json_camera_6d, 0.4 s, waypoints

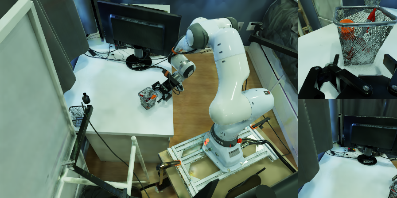R 28 -5 1254, -76 64 -7, -59 -65 48, 88. Camera 1038, 0 -60 -80
{"arm": {"position": [0.028, -0.005, 1.254], "rotation": [-0.264, -0.409, -0.873, -0.591, -0.646, 0.482], "gripper": 0.088}}

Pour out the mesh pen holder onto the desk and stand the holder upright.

{"arm": {"position": [0.016, 0.009, 1.252], "rotation": [-0.285, -0.388, -0.876, -0.602, -0.639, 0.479], "gripper": 0.088}}
